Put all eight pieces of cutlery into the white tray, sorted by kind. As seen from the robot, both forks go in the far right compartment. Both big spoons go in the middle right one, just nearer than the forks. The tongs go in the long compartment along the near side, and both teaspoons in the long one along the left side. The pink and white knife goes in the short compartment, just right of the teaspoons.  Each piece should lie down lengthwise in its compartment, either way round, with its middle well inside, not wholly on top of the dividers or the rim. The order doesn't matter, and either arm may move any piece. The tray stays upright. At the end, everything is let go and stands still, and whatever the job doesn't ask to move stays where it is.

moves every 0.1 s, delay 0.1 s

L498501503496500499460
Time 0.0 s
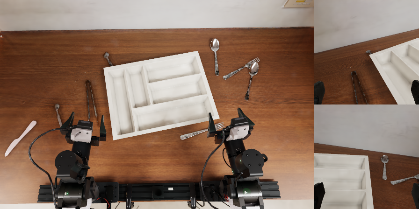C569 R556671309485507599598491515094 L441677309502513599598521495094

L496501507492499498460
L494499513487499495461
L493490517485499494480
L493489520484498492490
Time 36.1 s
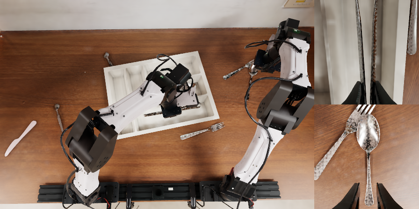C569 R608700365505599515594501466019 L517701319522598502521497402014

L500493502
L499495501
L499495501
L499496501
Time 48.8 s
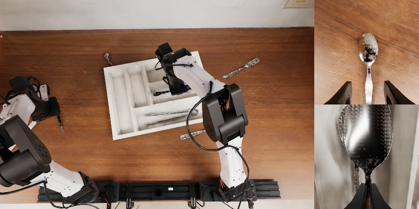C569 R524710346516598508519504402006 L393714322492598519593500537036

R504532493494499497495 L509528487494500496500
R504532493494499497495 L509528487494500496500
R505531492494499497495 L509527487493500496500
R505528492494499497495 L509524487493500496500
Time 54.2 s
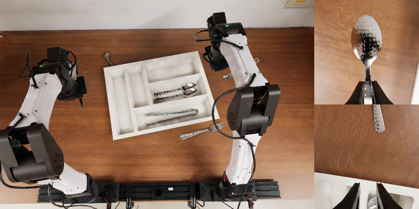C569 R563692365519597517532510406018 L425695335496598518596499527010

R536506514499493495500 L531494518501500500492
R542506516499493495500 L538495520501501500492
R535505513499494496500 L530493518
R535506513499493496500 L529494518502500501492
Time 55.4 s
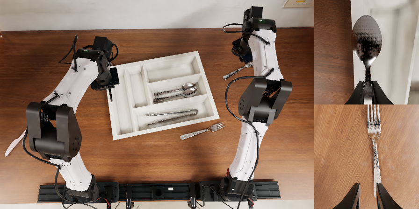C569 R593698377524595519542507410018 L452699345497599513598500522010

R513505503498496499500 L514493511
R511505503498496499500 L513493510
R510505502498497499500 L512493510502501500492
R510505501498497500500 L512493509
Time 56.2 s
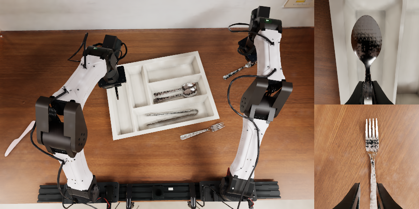C569 R599700379525595519545506411018 L457701347497599512598501522010

R501503498 L506492506
R501503498 L506492506
R501504498 L506492506
R501503498 L505493505
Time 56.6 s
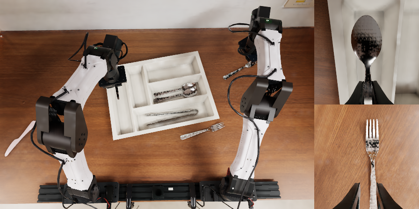C569 R599700380525595519546506411018 L458700347497599513598500521010

R501503497 L502496503
R500501498 L500498501
hold
R500496501
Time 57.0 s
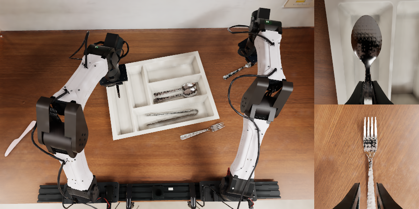C569 R599701379524595518547505412018 L459699348497599514598500520010

R500496501
R500496501
R500496501
R500496501
R500496501
R500496501
R500496501
R500497501
R500497501
R500497501
R500497501
R500497501
R500497501
R500497501
R500497501
R500497500
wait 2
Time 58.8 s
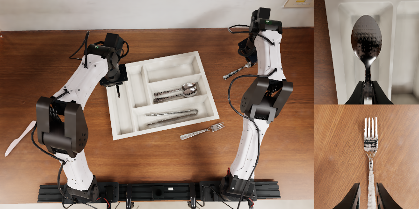C569 R599701379524595518547505412018 L459699348497599514598500520010

R501513499497500501514 L501514501
R501528498495499501514 L501528502
R502539498493499502506 L501540499498499501491
R502544496492499502500 L499540491495499501491
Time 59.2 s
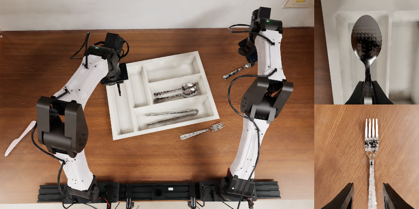C569 R600701379524595519547506412032 L459701351498598519598499520010

R501551495491499502500 L499538489494499501491
R501550495493499501500 L499532491496499501491
R500549494493499501500 L499531492497499501491
R499549489491499502500 L499530491496499501491
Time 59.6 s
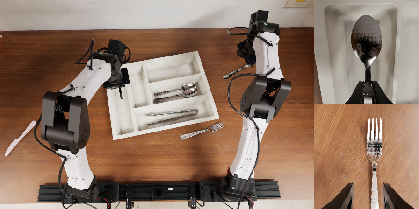C569 R600707381524595519547505412032 L459709351497598517598499521010

R500544490492499502500 L499527490496499501491
R499544490492499501500 L499524491496499501491
R499544489491499501500 L499523491496499501491
R499544488491499502500 L499522491496499501491
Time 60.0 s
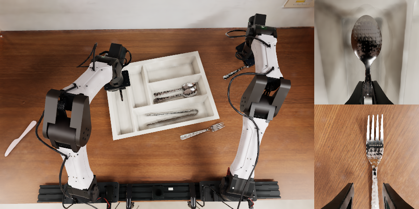C569 R600710381524595519547506412032 L459713351497598517598499521010

R500544489492499501500 L499522490496499501491
R499544489492499501500 L499522490496499501491
R499540487491499501500 L499519491496499501491
R499537488491499501500 L499516490496499501491
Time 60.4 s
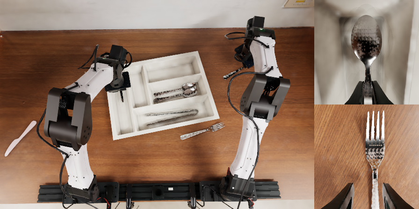C569 R600713381524595518547505412032 L459716351497599517598500521010

R499535489492499501500 L499514491497499500491
R499535489492499501500 L499513491497499500491
R499534489492499501500 L499513491497499501491
R499534489492499501500 L499512491497499500491
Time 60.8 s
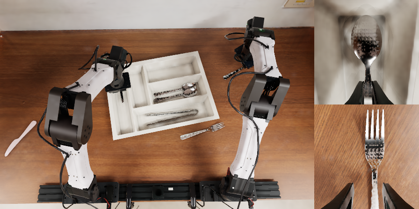C569 R600714381524596518547505412032 L459717350497599516598500521010

R500530489493499501500 L499510493
R500518493496499501500 L500507496
R501505498 L500504498
R501502499
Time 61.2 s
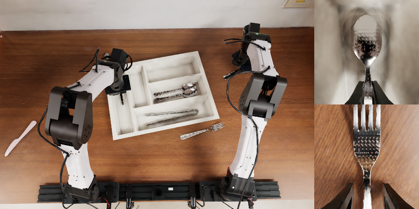C569 R600722378522597512548500412032 L459720348496599514598501521010

R501502499
R501502499
R501502499
R501502499499501500468 L501500500500500500515
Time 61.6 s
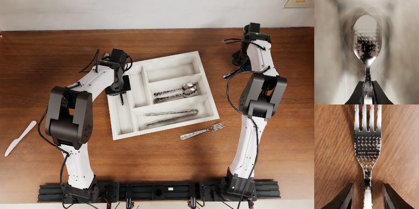C569 R600722378523597512549500413032 L459720348496599514598501521010

R501502499499501500468 L501500500500500500515
R501502498499501500490 L501500500500500500512
R501502498499501500493
R501502498499501500493
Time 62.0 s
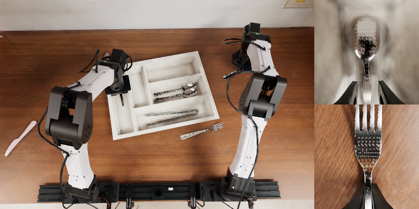C569 R600722379522597513549500413008 L459720348496599514598501522024

R501502498499501500493
R501502498
R501502498
R501502498
R501502498
R501502498
R501502498
R501502498
R501502498
R501494503501501500493 L501489507503500500500
R502485507504501500493 L502479513506500499500
R502467511506502500493 L502457515507502499500
R502450513509503500493 L501435516508504499500
R496435515512504500493 L486426509509508499500
R488429511512505500493 L471423502510512499500
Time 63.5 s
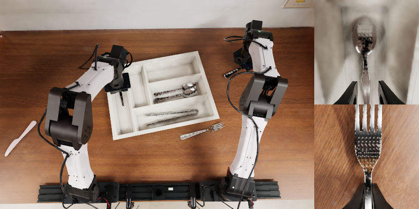C569 R600718379522597513548501412008 L459714349496599513598501520024

R479428509512506501493 L461439494508513499500
R474427512515506501493 L455456493507512499500
R466429514516505501493 L458470488505513500500
R469440512514503500493 L472481486502511500500
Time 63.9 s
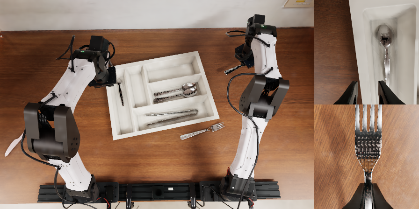C569 R598709378522597513543503410008 L447699347497598518599501511024

R467449508512503501493 L472483485502512500500
R465454504511504501493 L469483483503512500500
R461456502510505502493 L460482480503512500500
R467459503510504501493 L470481486504510500500
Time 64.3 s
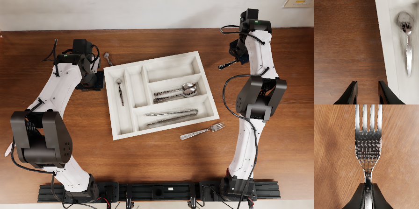C569 R590703379521596517541507409008 L439698343498599517600502503024

R466461503510504501493 L472483486504511500500
R466463501510505501493 L470486483503511500500
R461462502511505501493 L462486480503512500500
R468462502510504501493 L471485485503510500500
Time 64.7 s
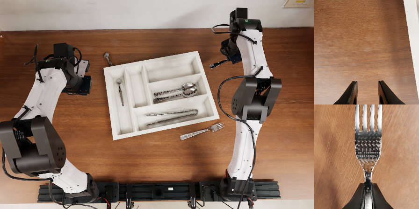C569 R580701379520596519538510408008 L426696338498599517600503495024

R468462502510504501493 L473486484503511500500
R468464501511505501493 L471487483503512500500
R463465500511506501493 L463487479503512500500
R468465501510505500493 L472487484504510501500
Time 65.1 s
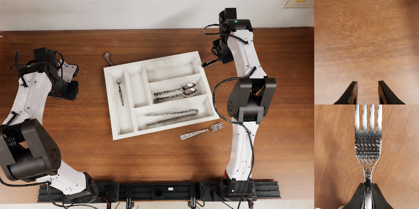C569 R570700378519596521536513408008 L415696333499599516599503488024

R468465501510505500493 L475488483504511500500
R469467499509505500493 L473489481503512500500
R465468498509506500493 L465490478502512500500
R470468499509505500493 L474490483503511500500
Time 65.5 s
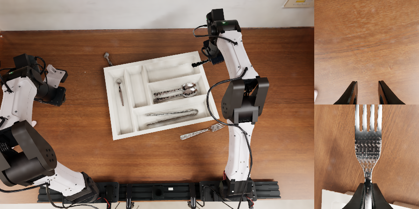C569 R562700378518596522533515407008 L407696329500599516598503482024

R470469497509505501493 L475491485503512500500
R470471496508505501493 L472492484503512499500
R465471496509506501493 L465493480502512499500
R470470499509505500493 L472493487503511500500
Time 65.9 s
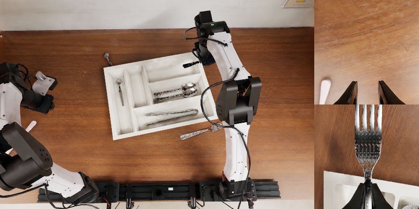C569 R552700377518596522530516406008 L395697321502599514596502473024

R469471498509505500493 L472495490503512500500
R469473498508505500493 L469495488503512499500
R465474497508506501493 L462496484503512499500
R470475500508505501493 L471495488503510500500
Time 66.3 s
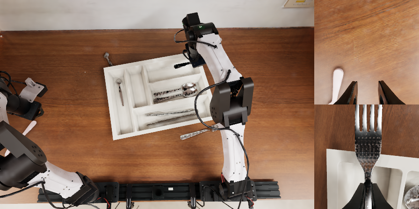C569 R542700375518595524527518406008 L386698315504599512594501465024

R469478501508505501493 L471495489504512500500
R469482500507505500493 L469496487504512499500
R466486500507505500493 L463498484504512499500
R469490499506504500493 L471497487503510499500
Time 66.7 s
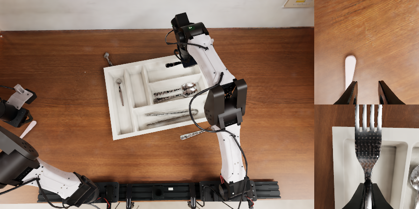C569 R533698374517595526524522405008 L376699309506599511591499458024

R473492499505505500493 L475497491504510499500
R478490500505505500493 L478496494505509500500
R480489502506504499493 L478497493505508500500
R480488501506503499493 L482496493504507499500
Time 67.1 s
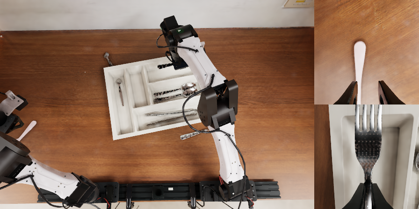C569 R527699373517595526522522405008 L369701306508599511588498452024

R482488501505503499493 L484495495504506499500
R485488501505503500493 L486495497504505500500
R486488502505503500493 L487495497504504500500
R487488501505502499493 L489495497504503500500
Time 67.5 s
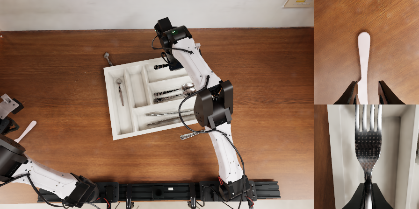C569 R523700373518595527520523405008 L364702303509599510585498447024

R486488501505502499493 L488495497504503500500
R485488500505501499493 L488495497504502499500
R488487501505501500493 L490494498504502499500
R490486502505501500493 L493494499504501500500
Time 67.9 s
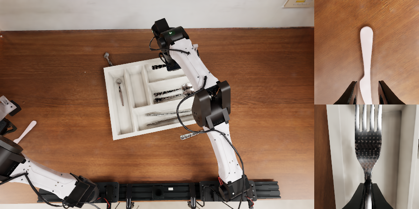C569 R520701372518595527519523405008 L362703302510599510583497445024

R493486501504501499493 L495493501504501500500
R493486502504501499493 L496492501504500500500
R493487502505501499493 L496492501504500500500
R493487502505501499493 L496492501504500500500
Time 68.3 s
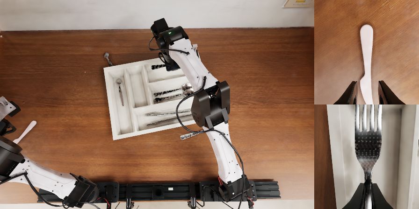C569 R520700372519594527518524405008 L361703302510599510583497444024

R494488500503500499493 L496493501503500500500
R496489501 L498495501
R499493503 L499497501
R501499501
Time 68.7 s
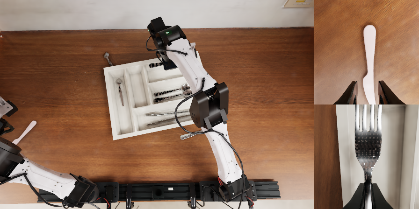C569 R518697373519593530519527405008 L360701302510599513583499444024

hold
hold
hold
hold
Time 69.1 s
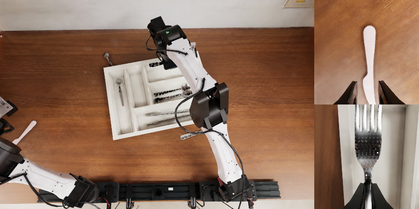C569 R518697373519593531518527406008 L360701302511599513583499444024

R500502500
R500502499
R500516499497500499493 L501514496500499500514
R500530499495500498493 L503528492500499500514
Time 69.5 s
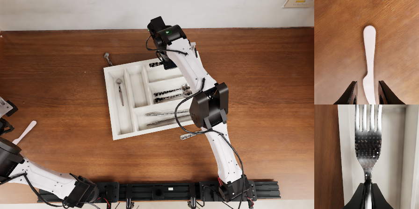C569 R518697373519593530518527405008 L360701302510599513583499444027

R500540498493500498493 L507539488499498499507
R500532498494500498493 L511532488498499497500
R499524500497500500493 L509528492
R498517502499500501493 L507527495
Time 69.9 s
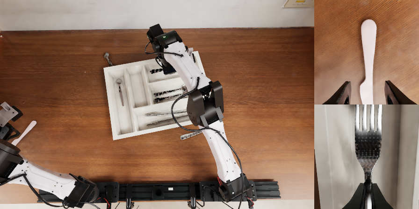C569 R519708372523594523519519404008 L360710300509599514584500445037

R499516501 L507529495
R501521497497500500493 L509529494498500497500
R502522495495500499493 L509526494498500497500
R501519496496500500493 L509522495498500497500
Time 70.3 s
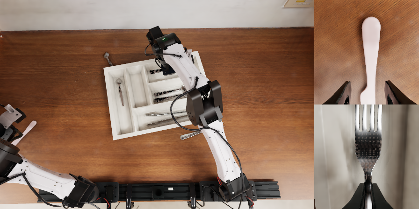C569 R518712373523594524519520404008 L360715300508599515584502446037

R501517497 L508521495498500497500
R500512498 L508520495498500497500
R501512497497500500493 L509521495498500496500
R501512497 L509521495498500497500
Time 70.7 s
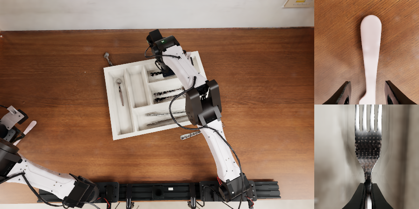C569 R518716373523595523519518404008 L360719300508599515584502446037

R500510498 L508518495498500497500
R500506499 L509514494498500497500
L508512495498500497500
L508511495498500497500
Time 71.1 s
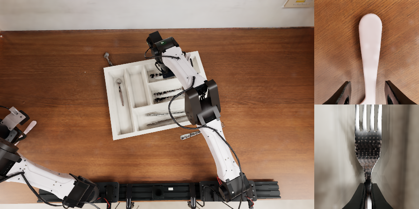C569 R518719372524595521520517403008 L360721300508599515584501446037

L508511495498500497500
L508511495498500497500
L506510496
L504506498
L502503499
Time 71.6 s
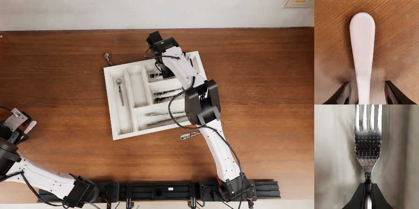C569 R518719372523595521520516403008 L362723299510599513584499446037

L502503499
L502503499
L502503499
R500500500500500500514 L502503499499500499463
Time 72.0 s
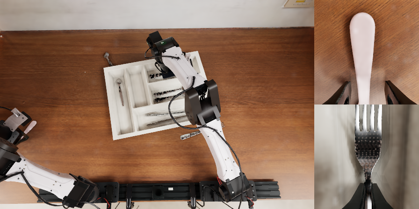C569 R518719372523595521519516403008 L362723299510599513584499446037

R500500500500500500514 L502503499499500500463
R500500500500500500510 L502503498499500499487
L503503498499500499488
L503503498499500499488
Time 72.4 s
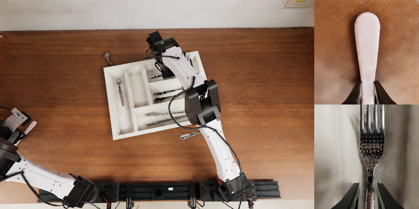C569 R518719372523595521519516403020 L361723299509599514584500446014

L503503498499500499488
L503503498
L503503498
L503503498
L503503498
L503503498
L503503498
L503503498
L503503498
R498493503502500501500 L496491502501500502490
R497486506504500502500 L489479506502500505490
R495471509507500504500 L492456508503496506490
R494457512509500505500 L494433511503493507490
R496442509510499505500 L509423520504490508490
R498430504510499505500 L521423529505488509490
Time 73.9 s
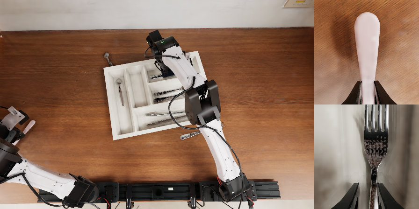C569 R517717373522595523519519404020 L363715299511599513586498449014

R503435494506499503500 L533443532504489507490
R506443489504498502500 L537461529503489504490
R507453486503498501500 L539475522502488502490
R507466485 L529482515501489501490
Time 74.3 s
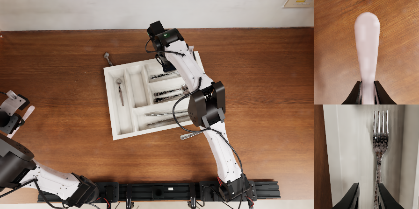C569 R518702372520594527519523405020 L373700308505598518589503456014

R510475481 L529481515501490502490
R513479476500498500500 L531481517501490503490
R514478474 L538481520502490503490
R510476480502498501500 L529482517502491503490
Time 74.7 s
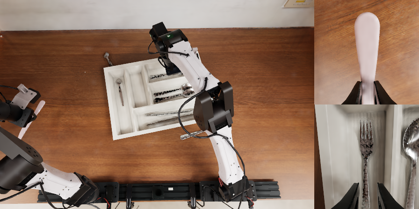C569 R521699366521595524520520404020 L384698312506598517593501462014

R510477480503498501500 L528483516502490503490
R511482478503497501500 L530485517502490503490
R514484473502497501500 L537485520502490503490
R511484478502498501500 L529484516503491503490
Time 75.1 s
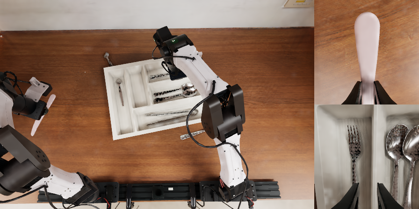C569 R524696359520595525521521404020 L395697318505598517595500468014

R511484478502498501500 L528485515503490503490
R512487477503498501500 L530486516503489503490
R514488472502498501500 L537486519503489502490
R511487478502498501500 L529486515503490502490
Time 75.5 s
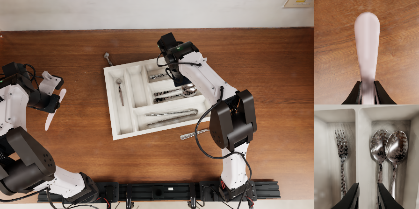C569 R528695352520595525522521405020 L406696323505598517596500473014

R511488478502498501500 L528486514503489502490
R512491476502497501500 L531486515503489503490
R515493471 L537486518503490502490
R511492478 L528486515503491502490
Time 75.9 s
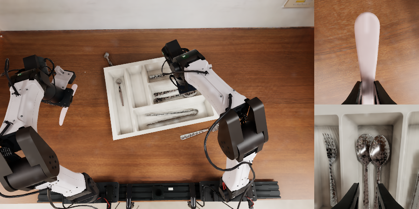C569 R531695345520595526523521405020 L417696328505599516598499480014

R511493478501498500500 L527487516503489502490
R512495476 L529487519503489503490
R514497472500498500500 L536488523503489502490
R511494478 L527489520503490502490
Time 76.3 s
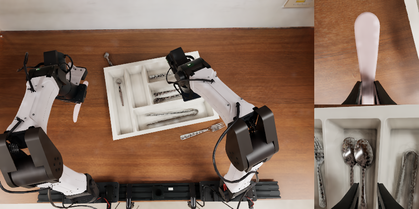C569 R534695337520595525524520405020 L428695331504599516599498486014

R511495478 L527492519502489502490
R512497476501498500500 L530492521502489503490
R515499472 L537492523502489502490
R511497478 L528492518502490502490
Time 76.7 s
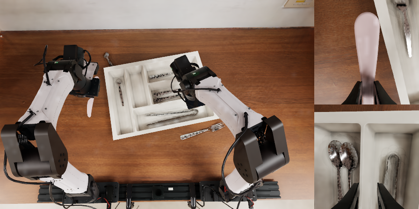C569 R538695330520595524524519405020 L439696336504599515600497492014

R512498478501497500500 L527492518502489502490
R513500476 L530492520502489503490
R515501472 L537493523502489503490
R512500478 L529493518502491503490
